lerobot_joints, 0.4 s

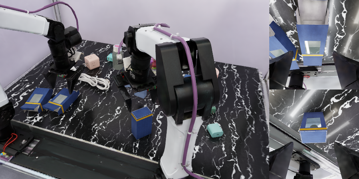R joints 39 91 77 -66 -2 -10, 220 -121 143, 11 14 -98, 77 -64 0, 86. L joints -16 92 64 -59 -1 -17, 245 232 81, 6 0 -100, 2 -100 0, 86. Camera -305 -324 651, 72 31 -63, 40 -92 0
{"right_j1.pos": 39.1, "right_j2.pos": 91.2, "right_j3.pos": 77.2, "right_j4.pos": -66.1, "right_j5.pos": -2.3, "right_j6.pos": -10.3, "right_grip.pos": 100, "left_j1.pos": -16.3, "left_j2.pos": 92.5, "left_j3.pos": 64.5, "left_j4.pos": -59.0, "left_j5.pos": -1.3, "left_j6.pos": -16.6, "left_grip.pos": 99}

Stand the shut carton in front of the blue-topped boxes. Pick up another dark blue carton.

{"right_j1.pos": 38.8, "right_j2.pos": 90.2, "right_j3.pos": 69.6, "right_j4.pos": -57.3, "right_j5.pos": -3.1, "right_j6.pos": -11.9, "right_grip.pos": 100, "left_j1.pos": -16.2, "left_j2.pos": 94.4, "left_j3.pos": 59.2, "left_j4.pos": -49.9, "left_j5.pos": -1.4, "left_j6.pos": -16.1, "left_grip.pos": 100}
